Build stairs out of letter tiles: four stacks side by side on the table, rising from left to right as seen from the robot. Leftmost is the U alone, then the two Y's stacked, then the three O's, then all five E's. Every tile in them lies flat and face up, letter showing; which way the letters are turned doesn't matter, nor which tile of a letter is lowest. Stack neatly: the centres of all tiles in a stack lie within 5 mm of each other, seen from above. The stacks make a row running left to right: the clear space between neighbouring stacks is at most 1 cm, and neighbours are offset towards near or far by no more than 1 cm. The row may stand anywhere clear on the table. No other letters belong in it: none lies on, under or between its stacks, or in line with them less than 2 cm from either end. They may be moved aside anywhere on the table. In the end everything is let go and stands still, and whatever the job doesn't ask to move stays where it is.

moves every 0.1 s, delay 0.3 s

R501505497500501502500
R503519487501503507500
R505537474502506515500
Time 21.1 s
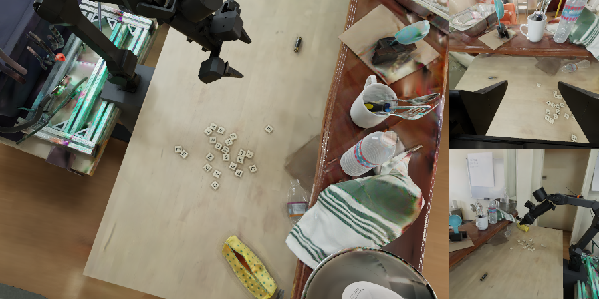C575 R510673350575564483478500402087

R503554464503508521500
R497566457505509526500
R489574453508510528500
R479576455510510529500
R472574460512510528500
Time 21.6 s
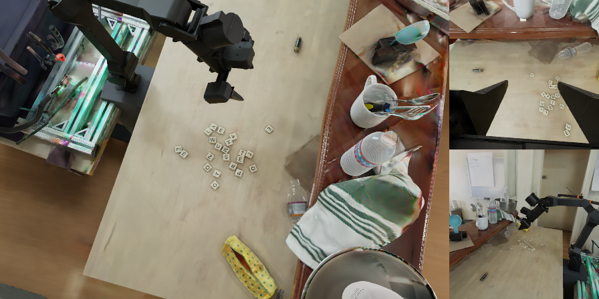C575 R511693337552583480469497405086

R468567467512509525500
R469556475512507520500
R474542483510505515500
R483524491506504509500
R494509497502502504500
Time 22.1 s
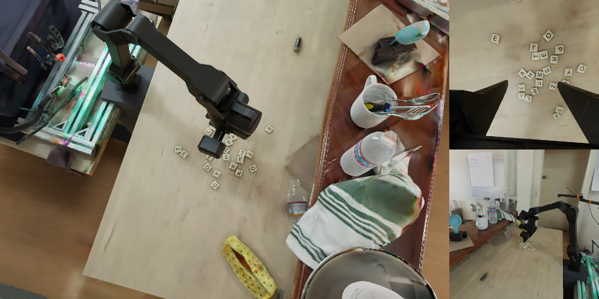C575 R496729318507600494455498411086

hold
hold
hold
hold
R500501500500500500460
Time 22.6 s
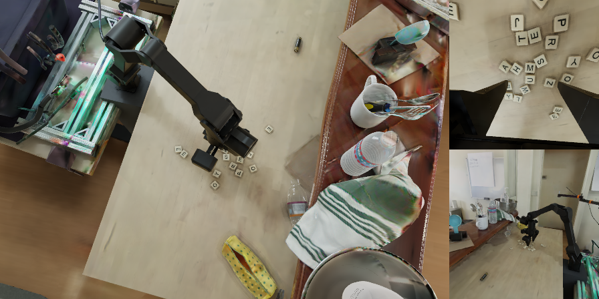C575 R492735317499600500453499412086

R500503501500500500460
R500505502500501500460
R500505502500501500478
R500504502
R500504501
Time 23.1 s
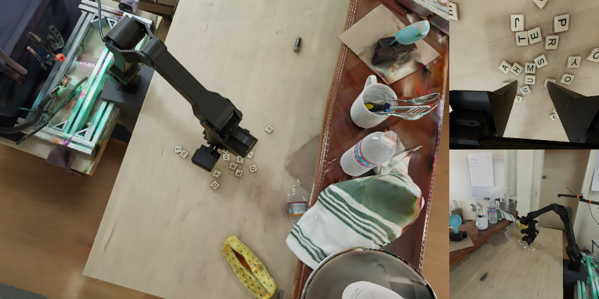C575 R492736317499600500452499412029

R500505500
R500505500
R500505501
R499504501
R499505500
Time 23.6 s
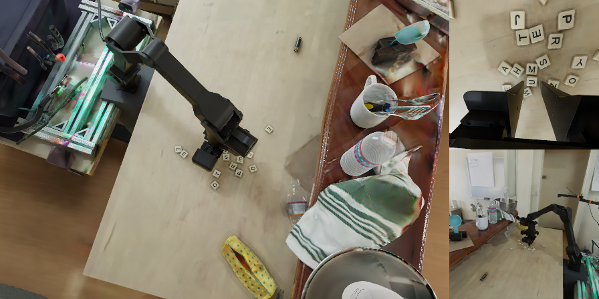C575 R492738317499600500452499412027

R499504500
R500503500
R500504500
R500504500
R500504500
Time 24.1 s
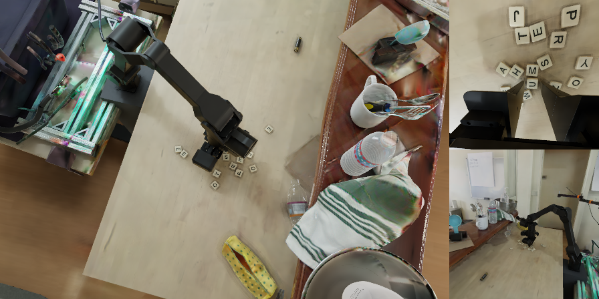C575 R492739317499600500452499412027

R500500500
R500500500
R500500500
hold
hold
R500500500500500500484
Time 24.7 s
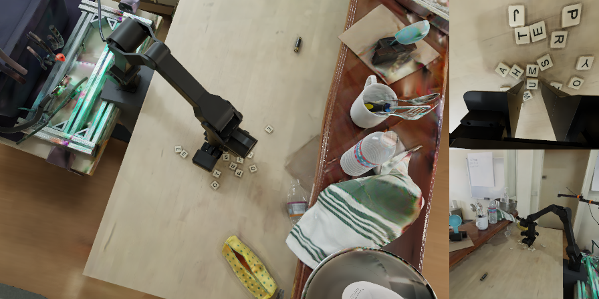C575 R492740317499600500452499412027

R500500500500500500484
R500500500500500500493
R499500500
R501490501500508500500
R502481502500515500500
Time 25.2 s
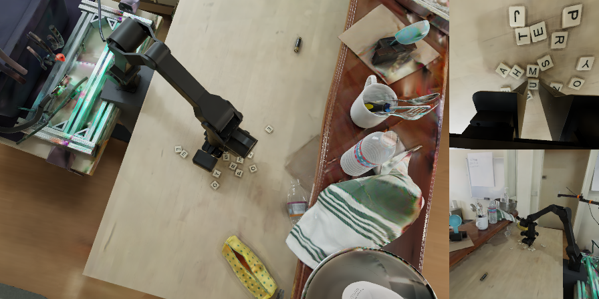C575 R493740317499600500452500412015

R502485501500511499507
R500495501500504499500
hold
hold
hold
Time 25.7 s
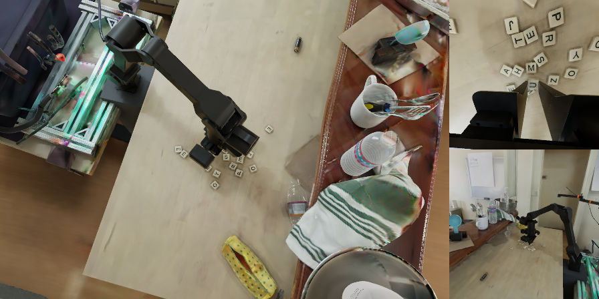C575 R493735317499600500440499420015

hold
R501499500
R503499501500502500500
R505499503500505500500
R507500505500509500500
R510501506500511500500
R512501507500513500500
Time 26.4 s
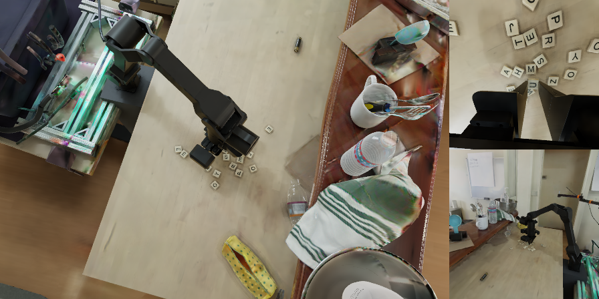C575 R494735318499600499438499422015

R514500508500515500500
R515500510500517500500
R516501511501518500500
R517501512501519500500
R517501514500520500500
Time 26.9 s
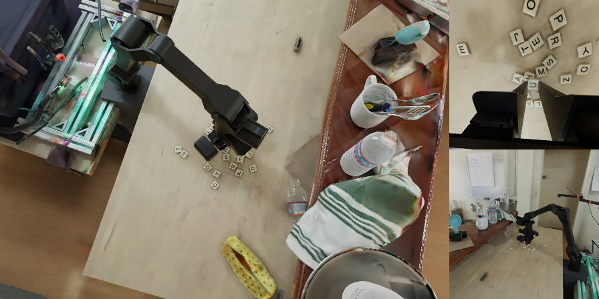C575 R500735322499600500421499439016

R517501515500521500500
R518501515500521500500
R517501514500521500500
R516501515500521500500
R515501516500519500500
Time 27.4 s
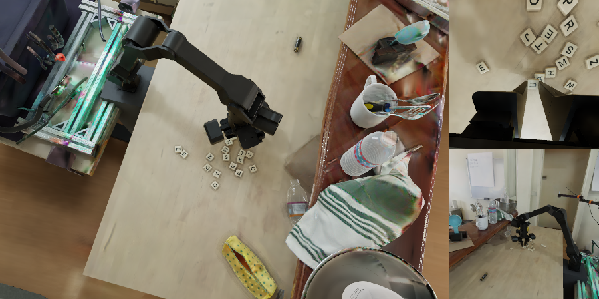C575 R509735328499600500405499470016

R514501516500519500500
R514501515501518500500
R512501513501516500500
R510501512500514500500
R509502511500512500500
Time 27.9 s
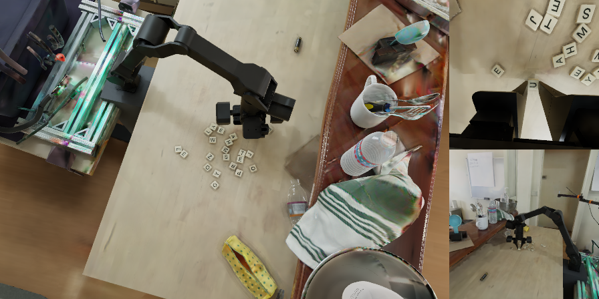C575 R516736336499600500400499503016

R507502509500510500500
R505501506500507499500
R503500504500504500500
R502500502
hold
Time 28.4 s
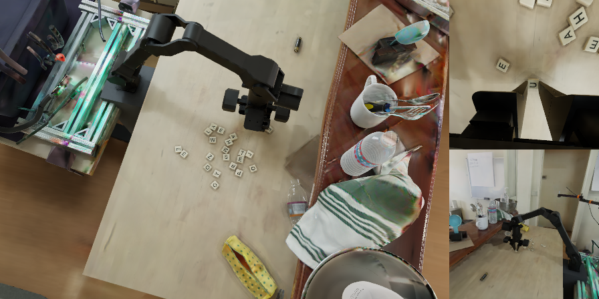C575 R520737341499600500403499523016

hold
hold
hold
R501503500
R501506501
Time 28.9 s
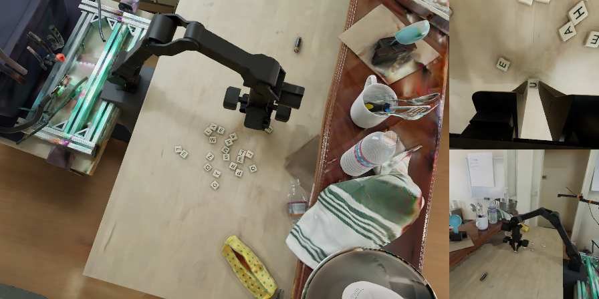C575 R521736341499600500403499524016

R500507500500500499500
R500504500
R500503500
R500502500
R499503500500500501514
R500502500500500500512
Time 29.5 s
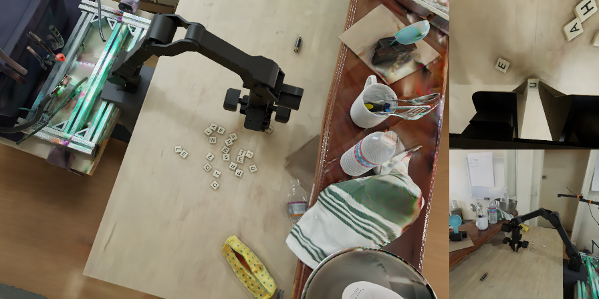C575 R521739341500600500403500524016

R500500500500500500507
R499498501500500500495
R499490499500507500505
R498484497500515500500
R498488499500511500500
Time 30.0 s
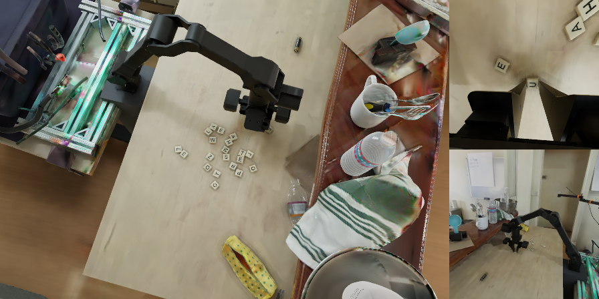C575 R521739341500600500403500524028

R499496499500504500500
hold
hold
hold
R498500493
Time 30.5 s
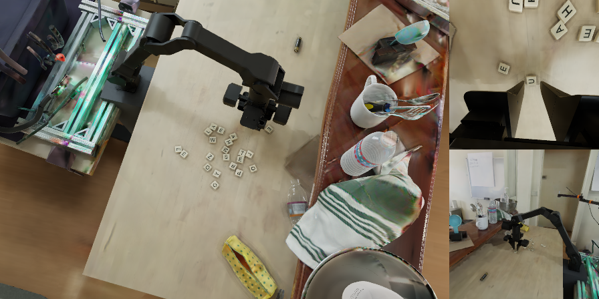C575 R521735340500600500407500536027

R491501474500502500500
R480502451500503500500
R469503434500504501500
R459503427500504501500
R452502429500504500500
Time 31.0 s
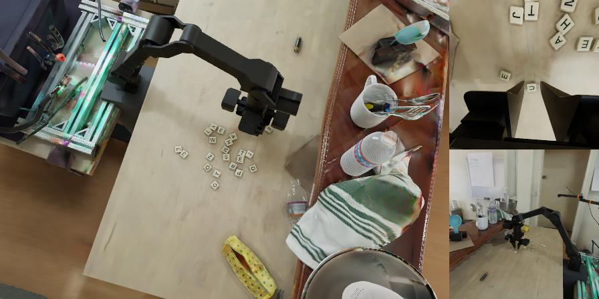C575 R517735331500600500408500538027

R450503438500503500500
R457502452500503500500
R472501472
R488501490
R498500499
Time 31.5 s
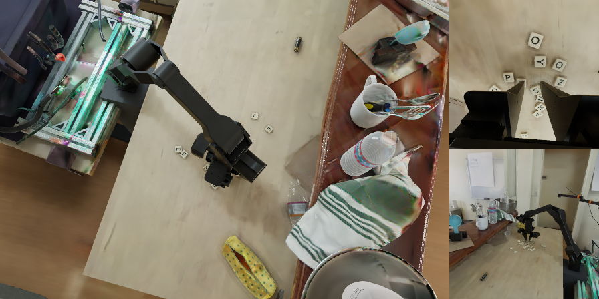C575 R495737298500600500410500544027

hold
hold
hold
hold
R500503501
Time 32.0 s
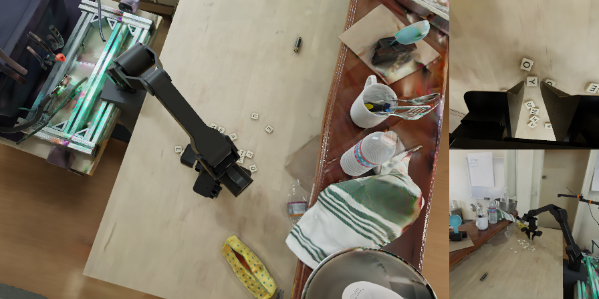C575 R492737296500600500410500544027

R501506500
R500505500
R501505500
R500505501
R500505500
R500503500500501500485
R500502500500501500485
R500501500500500500495
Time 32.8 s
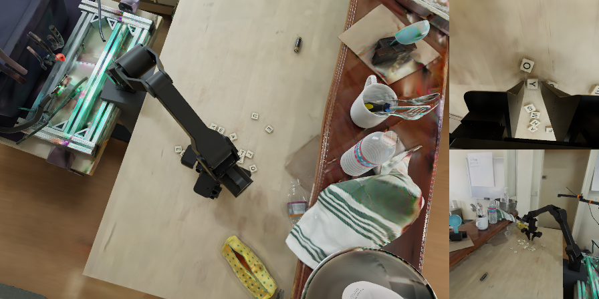C575 R492739296500600500410500544027

hold
R500491502500492500500
R501481503500485500500
R501485502500489500506
R500494501500496500500
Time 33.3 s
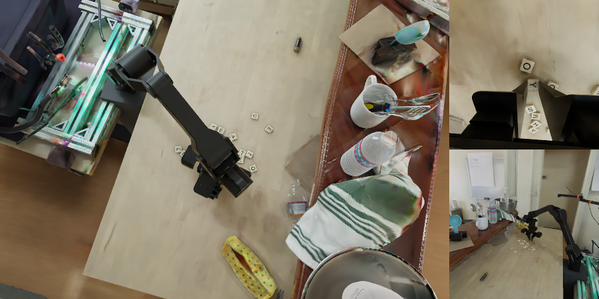C575 R492739296500600500410500543016

R500501500
hold
hold
hold
hold
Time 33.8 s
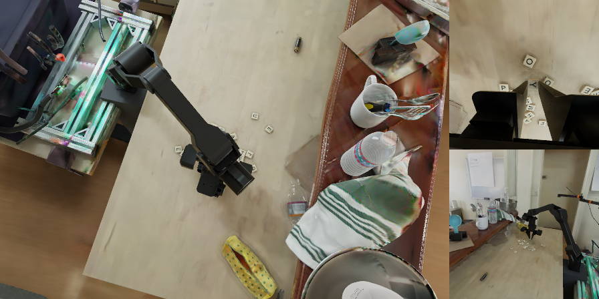C575 R492735297500600500406500533016

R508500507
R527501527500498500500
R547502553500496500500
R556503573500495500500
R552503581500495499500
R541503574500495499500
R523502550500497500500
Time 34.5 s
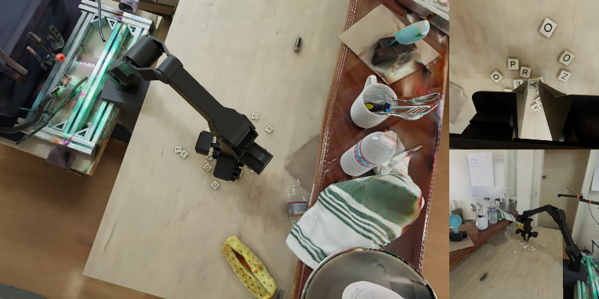C575 R511736319500600500404500527015

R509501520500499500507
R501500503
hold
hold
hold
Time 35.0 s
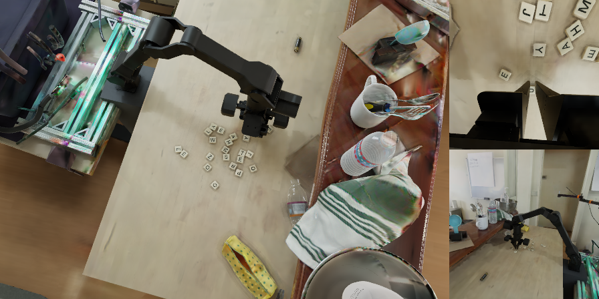C575 R519736335501600501403500524011

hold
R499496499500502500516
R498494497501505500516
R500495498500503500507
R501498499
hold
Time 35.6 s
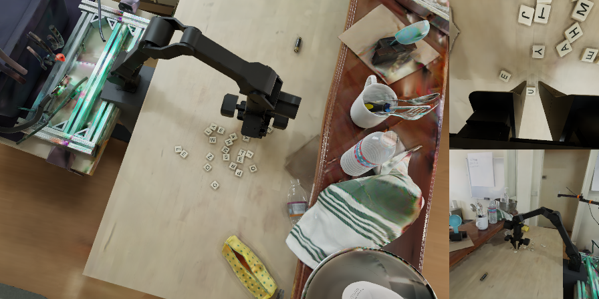C575 R519736335500600501404500526030

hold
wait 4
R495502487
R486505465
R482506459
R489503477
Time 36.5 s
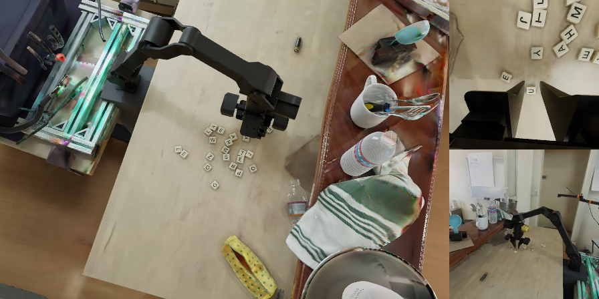C575 R519735334501600501404500528026

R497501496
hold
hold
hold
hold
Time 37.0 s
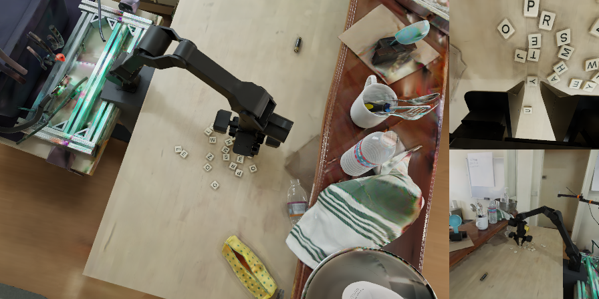C575 R514736323500600501404500527026

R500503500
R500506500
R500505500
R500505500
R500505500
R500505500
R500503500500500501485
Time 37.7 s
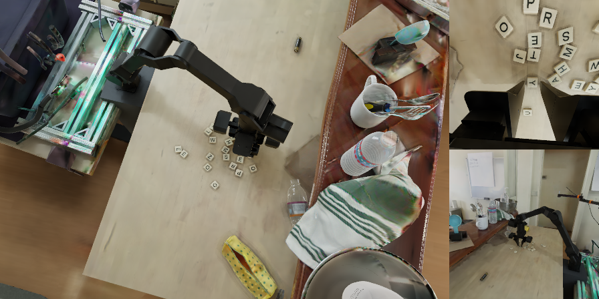C575 R514738323501600501404500527026

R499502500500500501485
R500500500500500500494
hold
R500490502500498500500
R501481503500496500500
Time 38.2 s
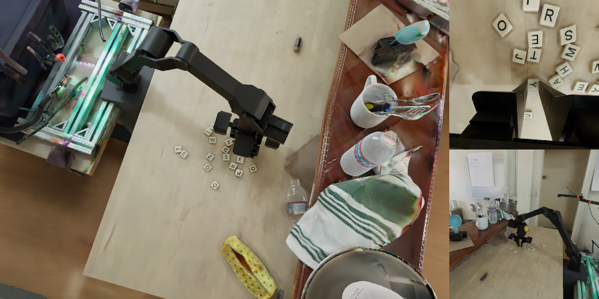C575 R514739323500600501404500527016

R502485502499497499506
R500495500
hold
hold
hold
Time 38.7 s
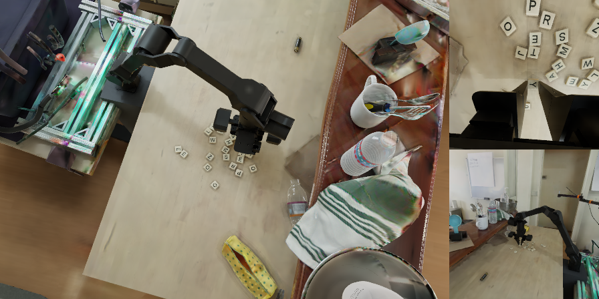C575 R515735324501600500403500524016

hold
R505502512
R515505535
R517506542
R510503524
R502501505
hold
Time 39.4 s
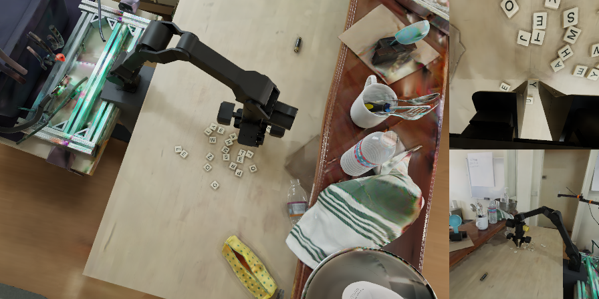C575 R519736335500600500403500524016

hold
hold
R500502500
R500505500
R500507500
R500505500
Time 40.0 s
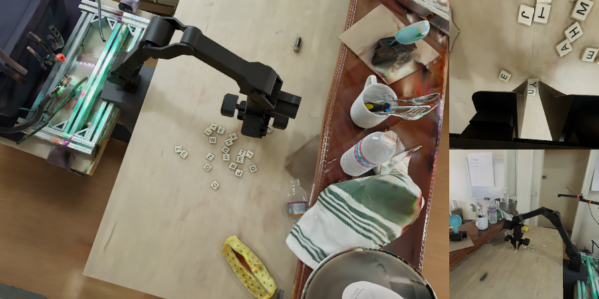C575 R519737336500600500403500525016

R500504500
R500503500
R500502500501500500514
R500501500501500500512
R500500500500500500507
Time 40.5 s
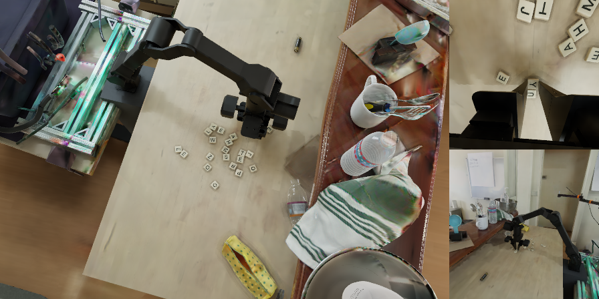C575 R519739335501600500403500525016

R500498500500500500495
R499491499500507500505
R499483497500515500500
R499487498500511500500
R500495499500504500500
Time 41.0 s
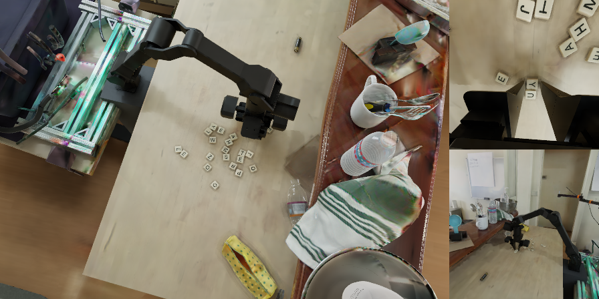C575 R519739335500600500403500526027

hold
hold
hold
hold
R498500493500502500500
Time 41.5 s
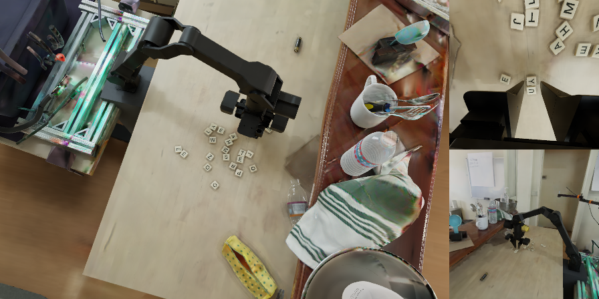C575 R519735335500600501407500536027

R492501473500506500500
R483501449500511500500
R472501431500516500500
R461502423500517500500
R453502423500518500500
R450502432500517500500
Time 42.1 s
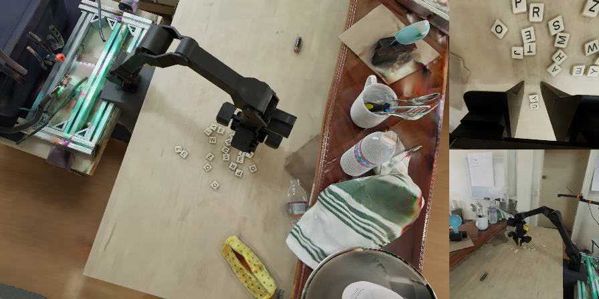C575 R512735317500600500413500549027

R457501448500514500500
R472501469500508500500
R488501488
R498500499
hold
